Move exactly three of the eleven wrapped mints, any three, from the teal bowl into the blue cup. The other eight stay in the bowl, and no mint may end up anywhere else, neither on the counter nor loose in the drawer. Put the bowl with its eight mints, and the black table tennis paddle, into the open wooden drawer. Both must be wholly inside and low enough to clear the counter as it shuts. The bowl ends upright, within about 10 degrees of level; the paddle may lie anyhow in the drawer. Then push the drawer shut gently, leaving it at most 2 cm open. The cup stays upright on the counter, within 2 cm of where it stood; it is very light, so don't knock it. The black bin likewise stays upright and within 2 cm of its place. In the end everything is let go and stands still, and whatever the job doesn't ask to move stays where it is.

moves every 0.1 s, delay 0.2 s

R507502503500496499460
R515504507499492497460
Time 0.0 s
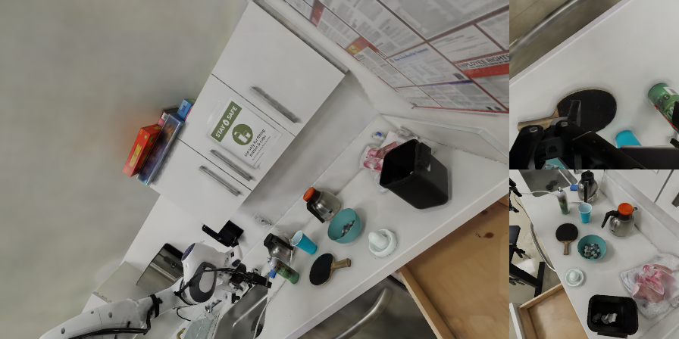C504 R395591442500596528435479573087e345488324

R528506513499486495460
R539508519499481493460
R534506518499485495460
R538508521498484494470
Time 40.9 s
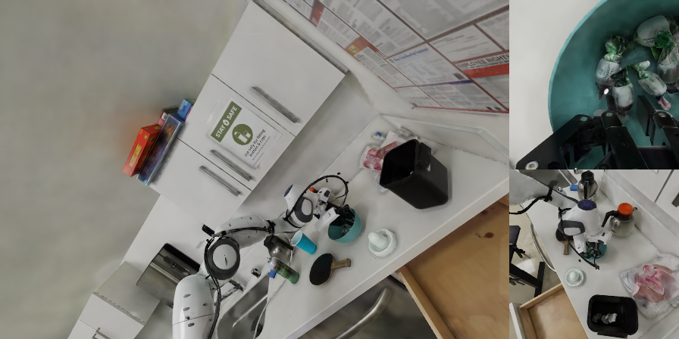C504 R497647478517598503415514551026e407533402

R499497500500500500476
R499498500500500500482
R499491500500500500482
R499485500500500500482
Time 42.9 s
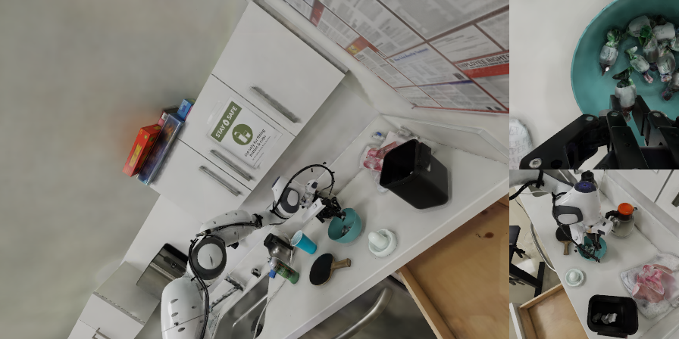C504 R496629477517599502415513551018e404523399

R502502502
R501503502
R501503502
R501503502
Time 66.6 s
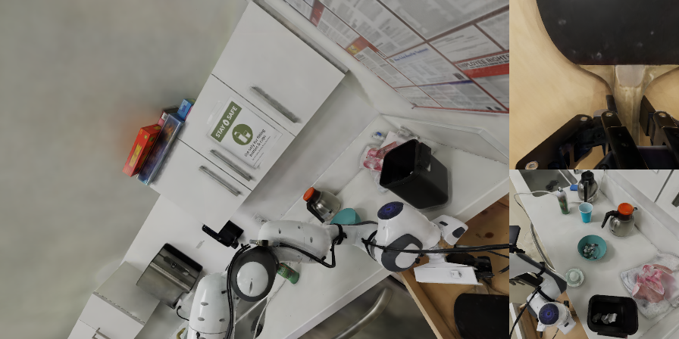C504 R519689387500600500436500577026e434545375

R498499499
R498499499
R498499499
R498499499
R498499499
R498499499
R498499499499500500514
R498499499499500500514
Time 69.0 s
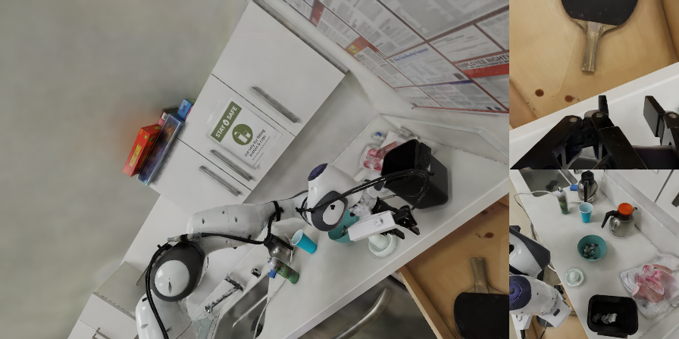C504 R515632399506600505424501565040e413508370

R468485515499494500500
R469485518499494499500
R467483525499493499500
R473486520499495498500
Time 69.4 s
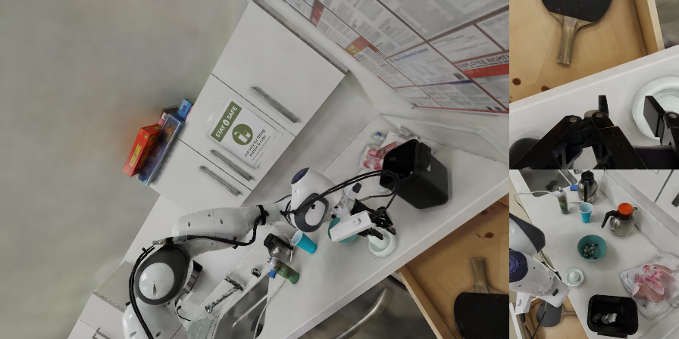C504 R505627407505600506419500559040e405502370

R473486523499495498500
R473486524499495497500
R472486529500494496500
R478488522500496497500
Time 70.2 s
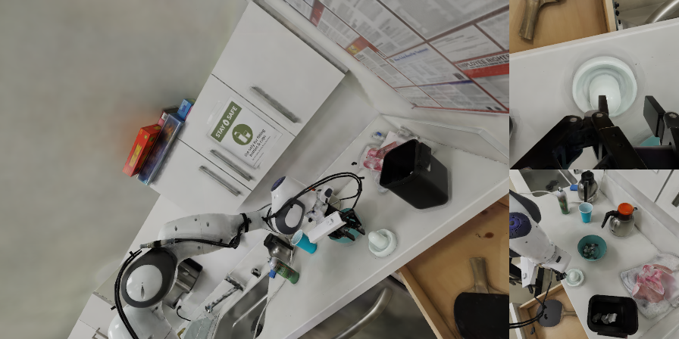C504 R490621424505599509412501547040e397497370

R480493527500494496500
R481494529500493496500
R479495534500492495500
R484496526500494496500
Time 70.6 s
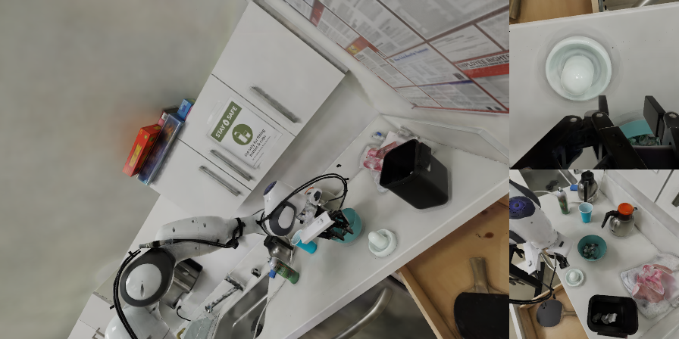C504 R484619434507599510408502539040e394496371

R484497529500493496500
R485499531500492495500
R484500537500491494500
R488501530500493495500
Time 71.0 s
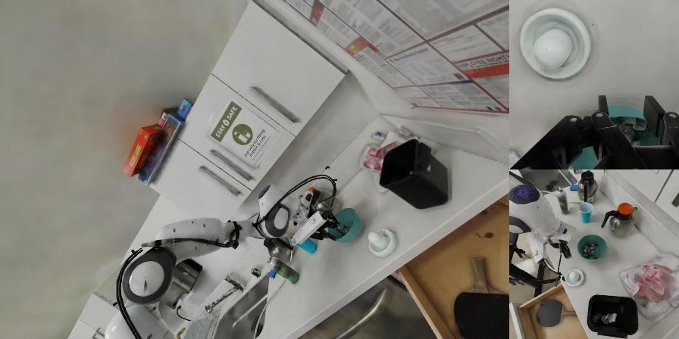C504 R478619444508599512405504531040e392496373

R489503533500492495500
R490505536500492495500
R490506542500490495500
R494506535500492495500
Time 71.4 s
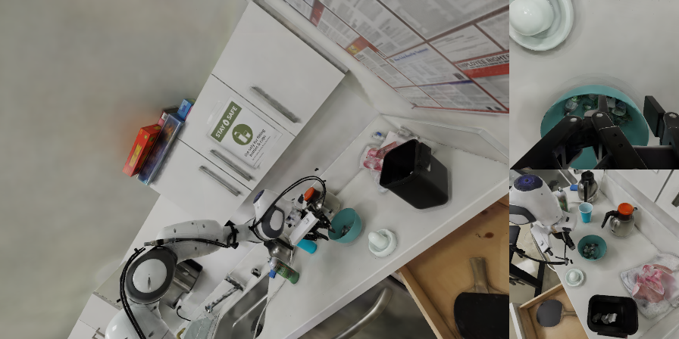C504 R472618453511598514403508522040e391496375

R496509535500493496500
R498511533500494496500
R499512532500495496500
R499512531500495496500
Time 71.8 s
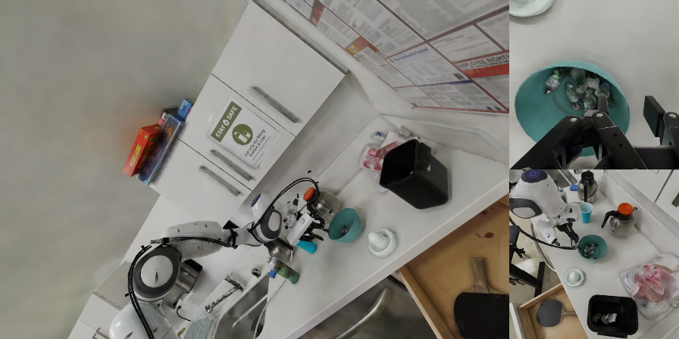C504 R468619463512598516401510514040e390497378

R500511527500496496500
R503508520500498497500
R505508517
R506508515
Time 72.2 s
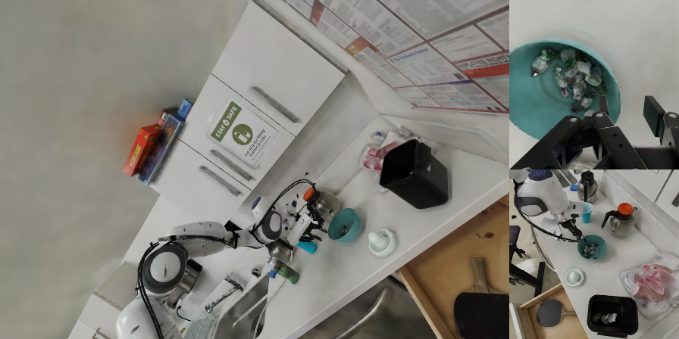C504 R465622470513598517401512508040e391500382

R505508515
R504509515
R503509515
R503509515
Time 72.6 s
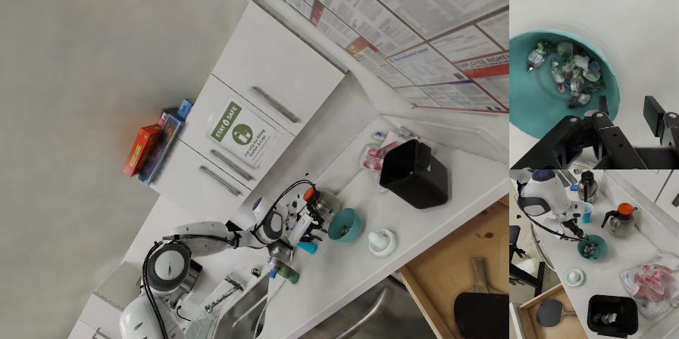C504 R465624473513598517401512507040e392501384

R504508514
R505506512
R506505510
R506503508
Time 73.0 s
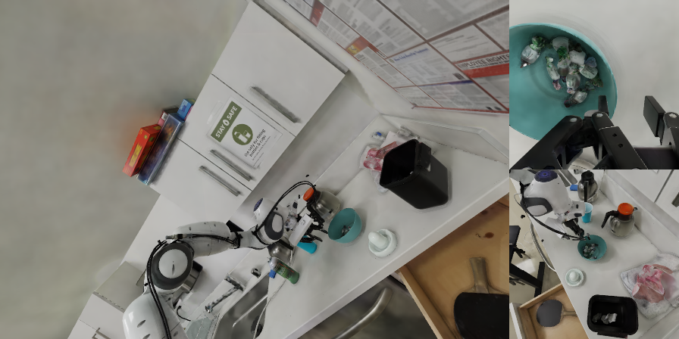C504 R464625475513598517401512507040e392502385

R506503507
R505503507
R505503507
R504503506
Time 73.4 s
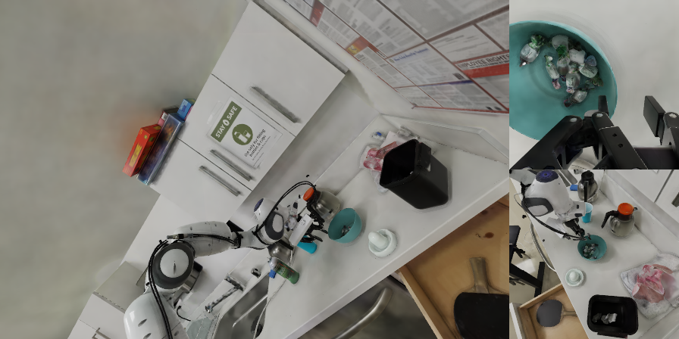C504 R464626475513598517401512507040e393503386

R503502505
R502501503
hold
hold
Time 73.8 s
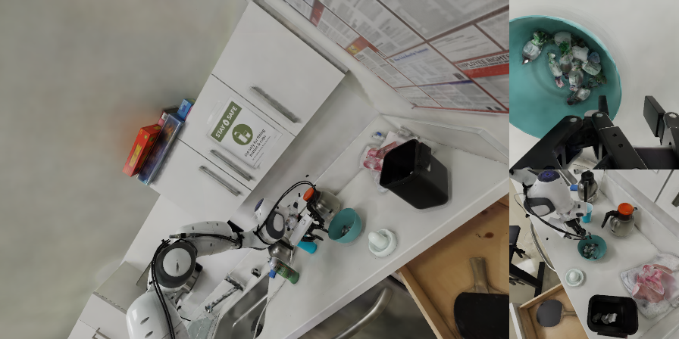C504 R465627477515597516401514508040e393504387

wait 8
R500508499
R501516500
R501517500
R502520502
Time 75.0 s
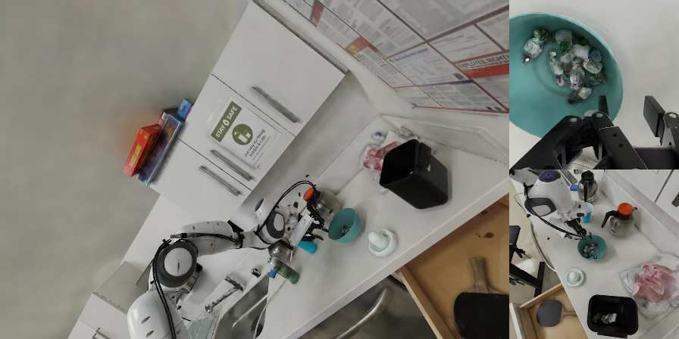C504 R466627477515597516401514508040e394504387

R502519503
R503517504
R503513504
R504511505
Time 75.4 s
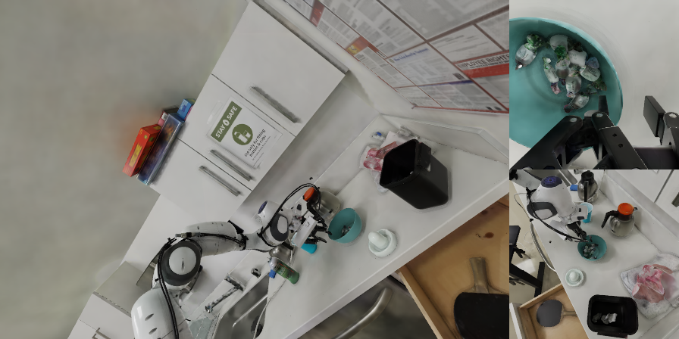C504 R466632477515598516401514508040e395506389

R504511506
R504511506
R504512506
R504511505
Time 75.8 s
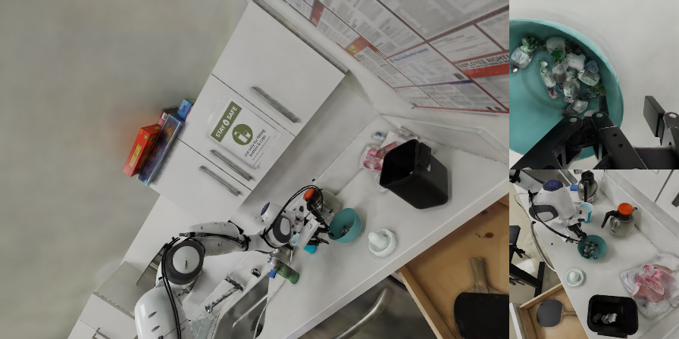C504 R466635477515598516401514508040e396508390

R504508505
R503505505
R503503504
R503502504
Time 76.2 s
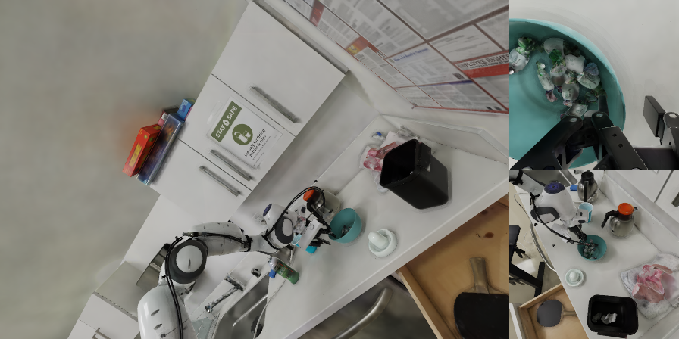C504 R466637477515598516401514508040e396509391

R502502503
R502502503
R501502502
R501501501
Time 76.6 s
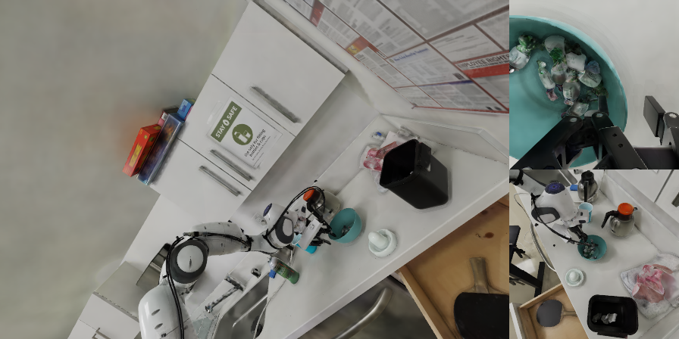C504 R467637478515598516401514508040e397510392

hold
hold
hold
hold
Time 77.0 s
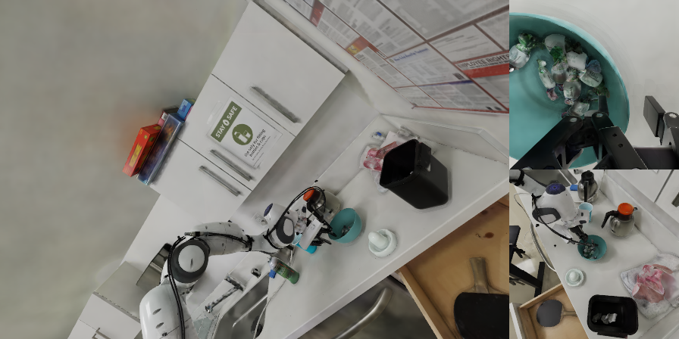C504 R467638478516597516401514508040e397510392

hold
hold
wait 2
R499500500500499500460
R499499500500499500460
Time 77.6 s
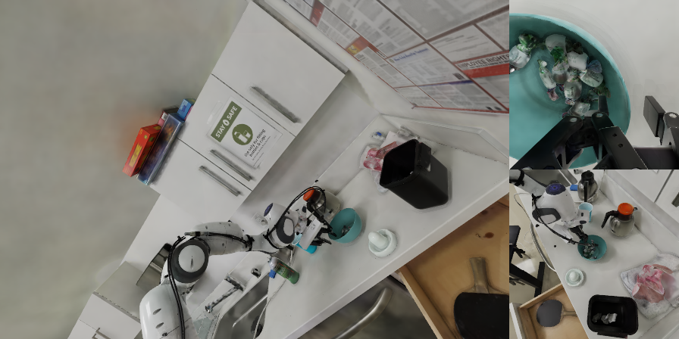C504 R467638478515597516401514508040e397510392

R499499500500499500462
R500499499500500500472
R500499499499500500483
R500499499499500500493
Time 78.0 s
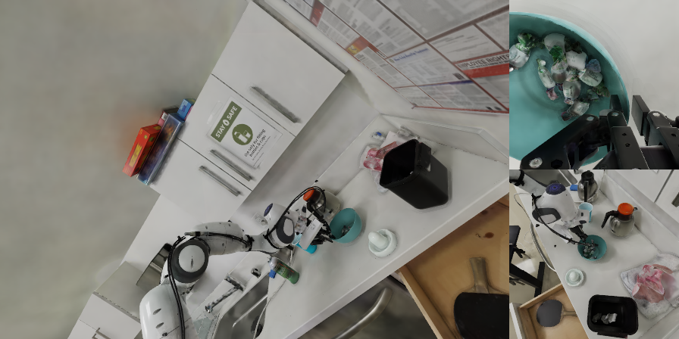C504 R467638479515597516401514508012e397510392

R499500498499500500495
R498500497499500500495
R498495498499500500495
R498490498
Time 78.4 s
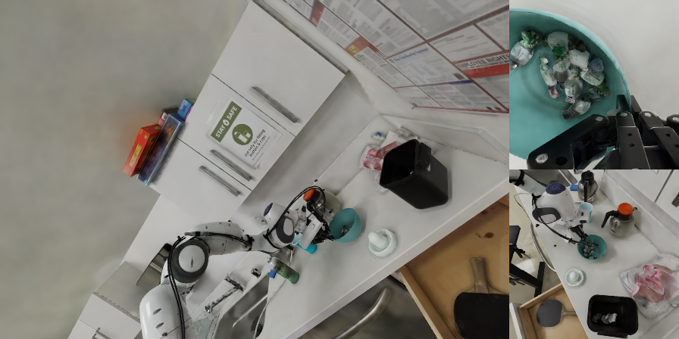C504 R467637479516597517401514508004e397510392

R498481497
R498473497
R498464497
R498459497
R498467496
R498477496
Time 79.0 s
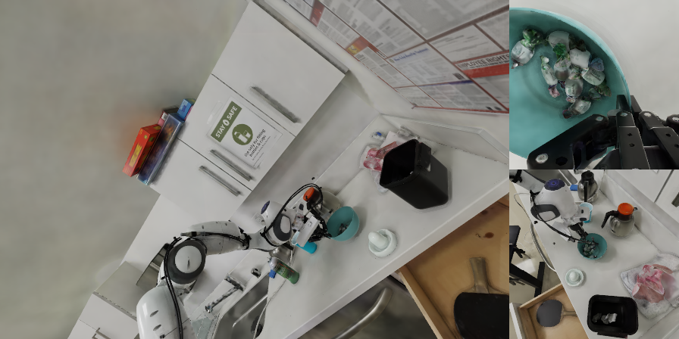C504 R467632479516597517401514508004e396508390

R498488496
R498494495
R498496495
R498496496
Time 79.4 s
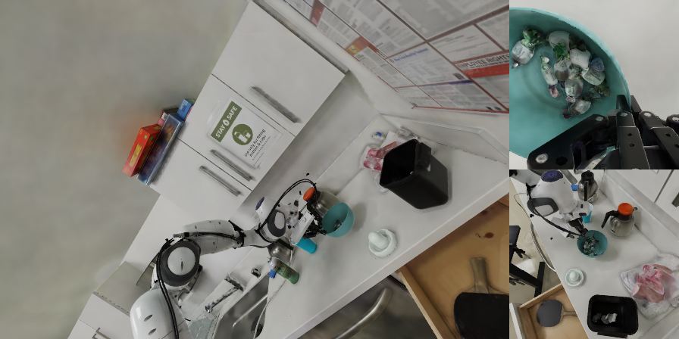C504 R467626479516597517401514508004e394505388

R498495496
R499495497
R499496497
R499497498
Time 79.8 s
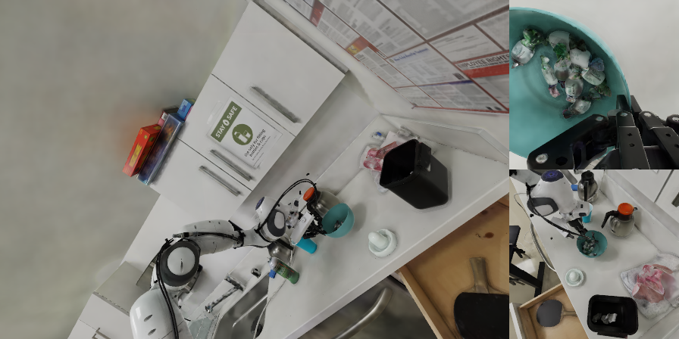C504 R467626479515597517401514508004e394505388

R499499499
hold
hold
hold
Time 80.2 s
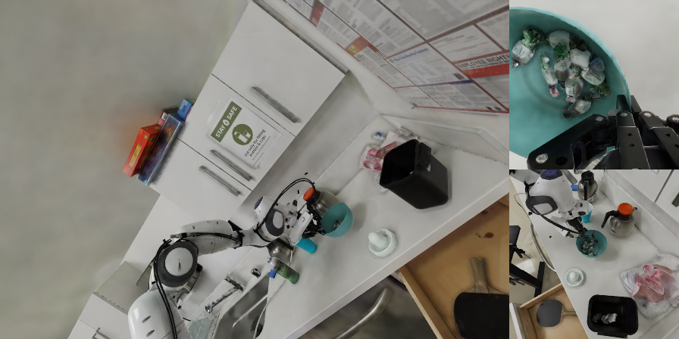C504 R467625478515597516401514508004e394504387

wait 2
R501494493
R502487485
R503476471
R503466459
R502465452
R501468448
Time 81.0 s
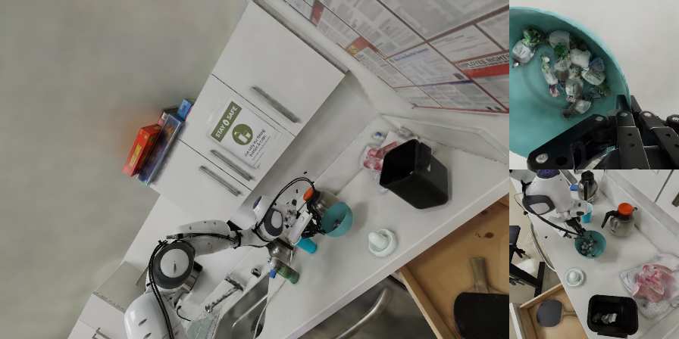C504 R468622474516597516402515509004e392502385

R499474450
R498482450500497501496
R498487451501497501496
R498491450501497501496
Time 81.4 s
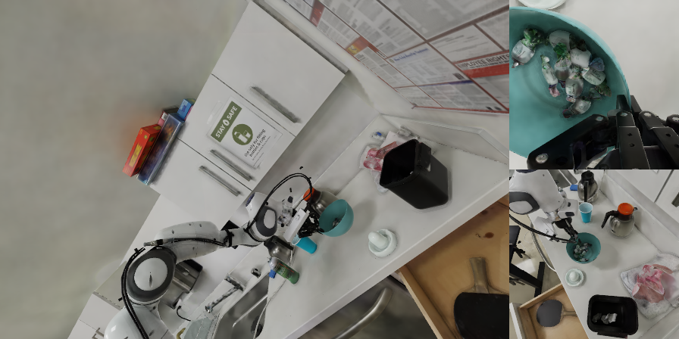C504 R469613461517597515402515510004e388495375

R498493464502497501496
R499495465502498501496
R500496464503498500496
R501498459503498500496
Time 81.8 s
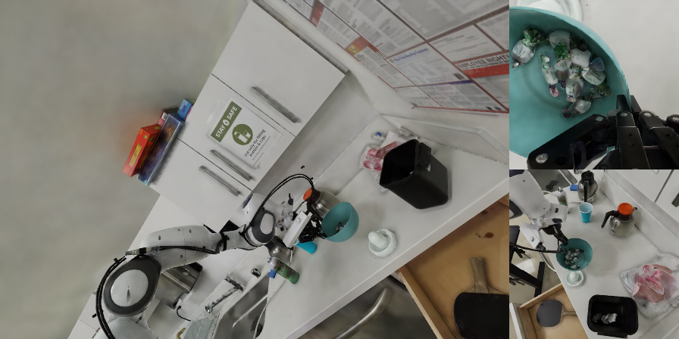C504 R469611446516598513401514509004e384490367

R502497469503498499496
R504497467504498499496
R505496466504498498496
R506497460504498498496
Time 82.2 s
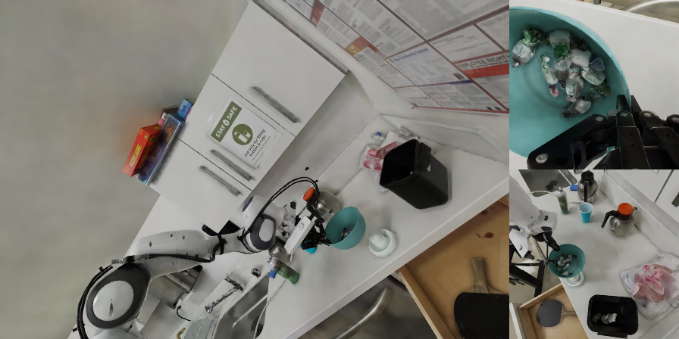C504 R468612435514598512401513509004e382488361

R506497470504498498496
R509498469504498498496
R512499468504498498496
R515501462504498497496
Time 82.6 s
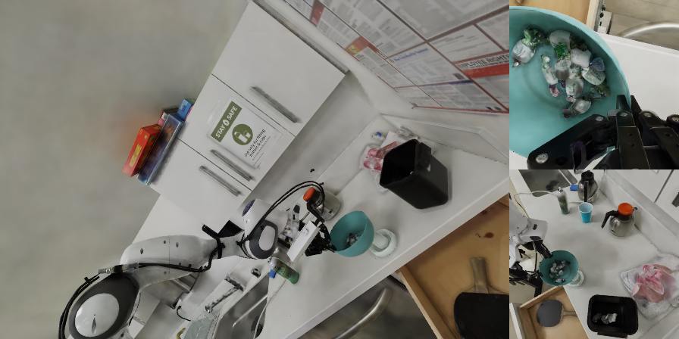C504 R468612423513598513401512509004e379487356

R514500471504499497496
R518502471504499497496
R521503471504499497496
R526506467503498497496
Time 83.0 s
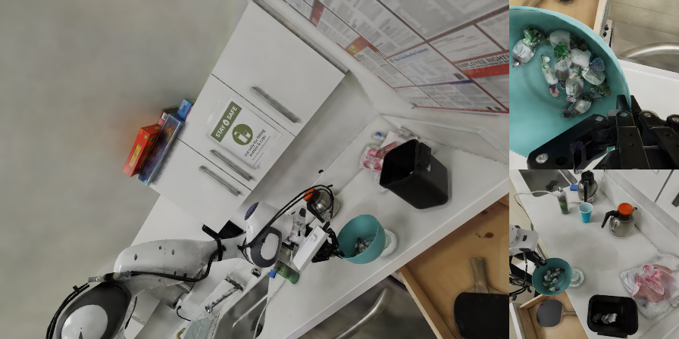C504 R470614412513598513401512509004e378486353

R523504474503498497496
R527508475503499497496
R532511476503499496496
R537516473502499496496
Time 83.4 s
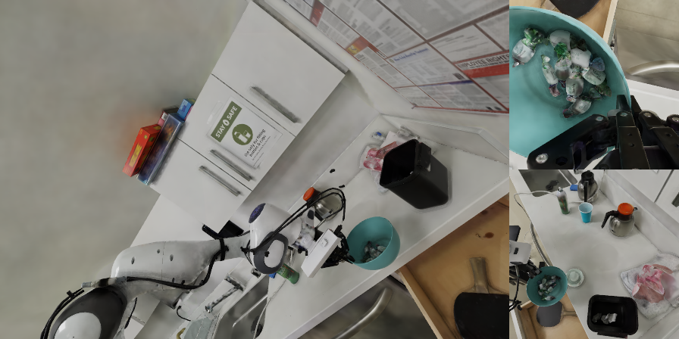C504 R474616402512598514401511509004e379486352

R533514480501499496496
R538516481501499497496
R543517483501499497496
R550519480501498496496
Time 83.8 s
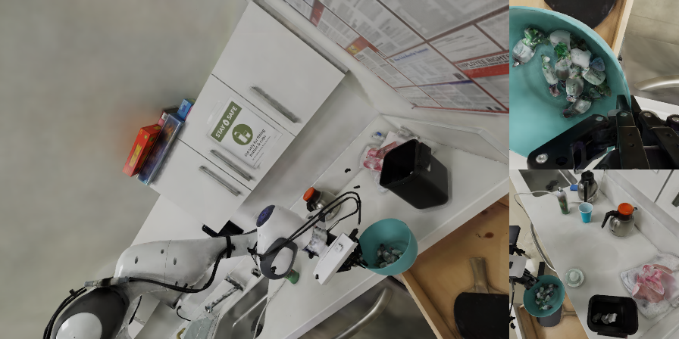C504 R478619393512598515401511509004e382487352

R544516484501499496496
R546519483501499496496
R547520482501499496496
R551522479501499496496
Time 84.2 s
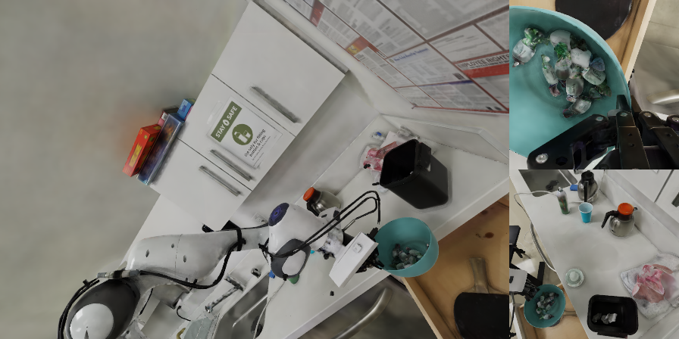C504 R486624387512598515401511509004e389489355

R544518484501499497496
R545520484501499497496
R546522484501498497496
R549524482501498497496
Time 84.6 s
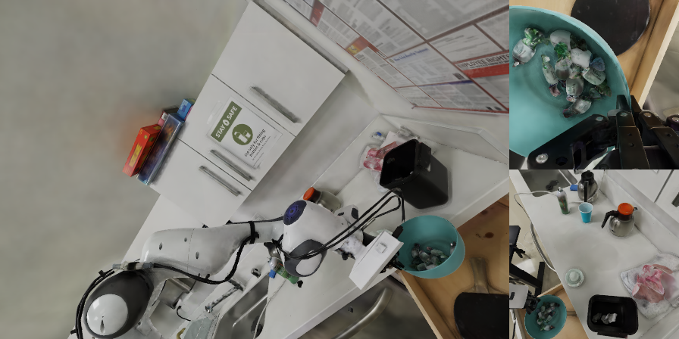C504 R494628380513598515401512509004e396493357

R541520486501499497496
R541524486
R540528487
R543533485502499498496
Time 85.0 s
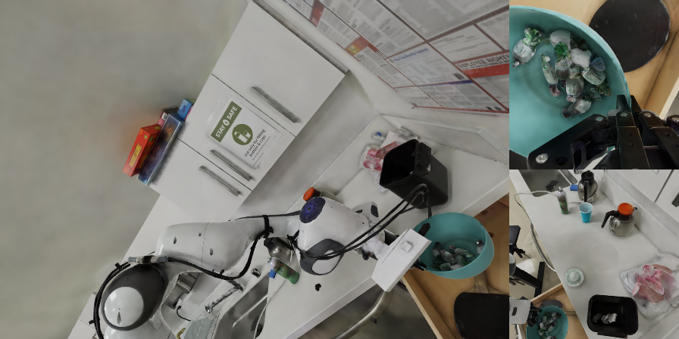C504 R502633374514598514401512509004e404497358

R542541485502499498496
R540547486502499498496
R535544490502499498496
R530548494502499497496
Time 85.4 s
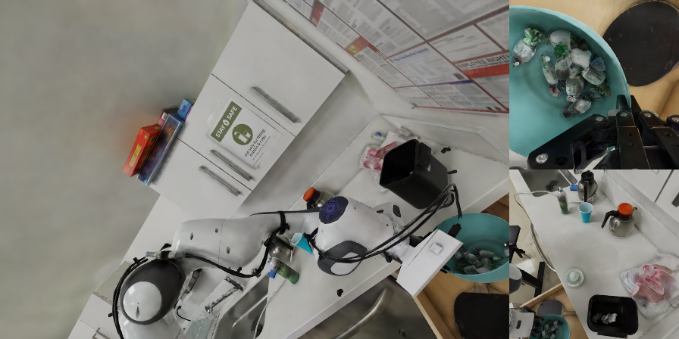C504 R509641368513598514401512509004e412503358

R526550498502499496496
R522547500502499496496
R520549501502499496496
R519547501502500496496
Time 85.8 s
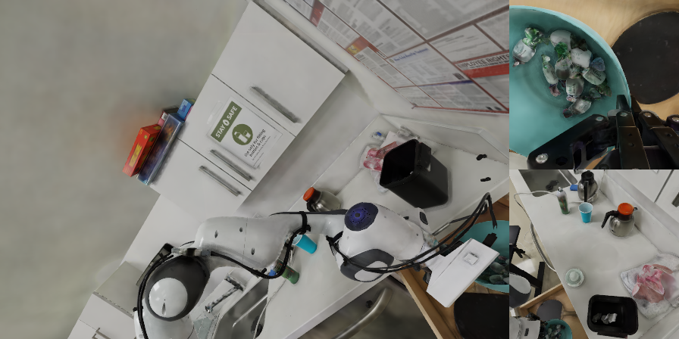C504 R513653366512598515401511508004e421511358

R518542501502500496496
R517538500502500496496
R516533500502500496496
R516526500502500496496
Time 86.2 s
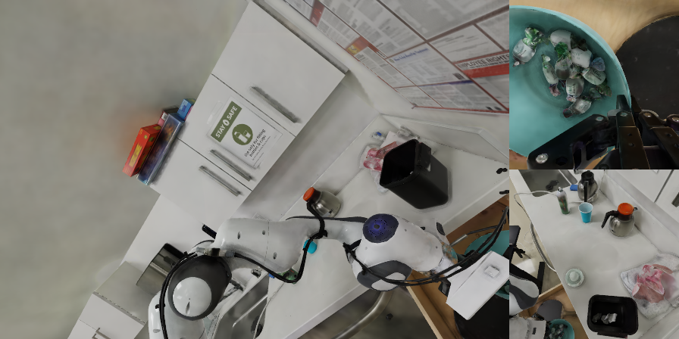C504 R514665366512598515401511507004e427519358

R515523500502500496496
R514520500502500496496
R514519500502500496496
R513516500502501496496
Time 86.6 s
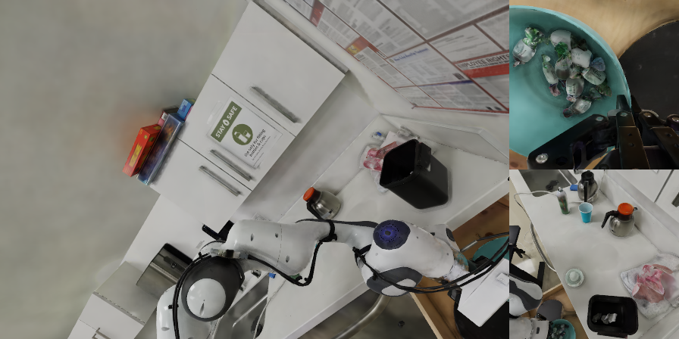C504 R515671366512598515401511507004e430523357

R513516500502501496496
R513516500502501496496
R512517499502500496496
R512517499502500496496
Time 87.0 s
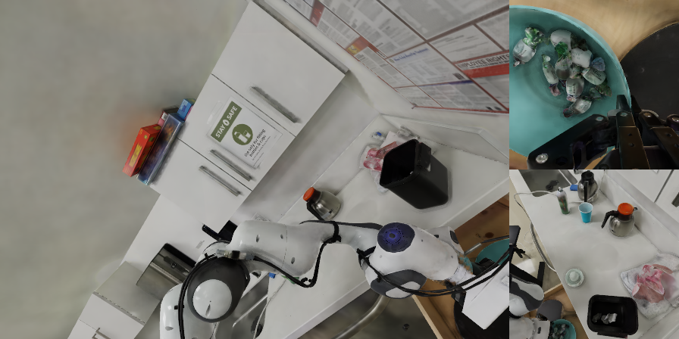C504 R515674366512598515401511507004e431525357

R512515499502500496496
R512512499502501496496
R512509499502501496496
R512508500502501496496
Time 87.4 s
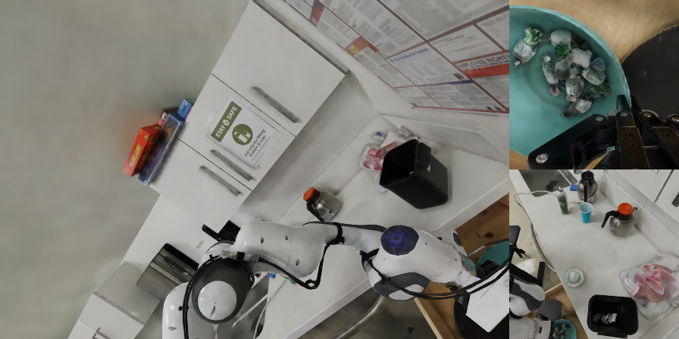C504 R515676366512598515401511507004e432527357

R511508500502500497496
R511508499502500497496
R509508499501500497496
R506506498
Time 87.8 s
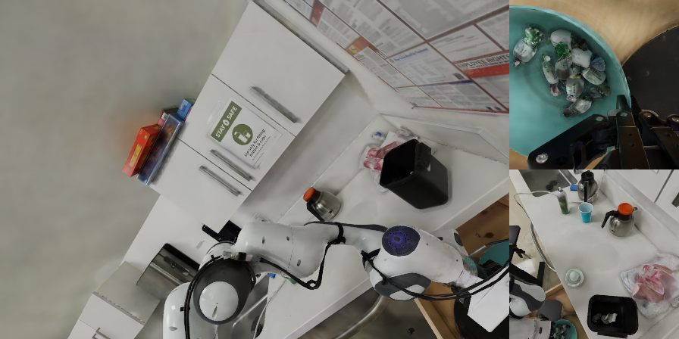C504 R516677366513598516401512507004e433528357

R503504500
R500502501
hold
R498500501
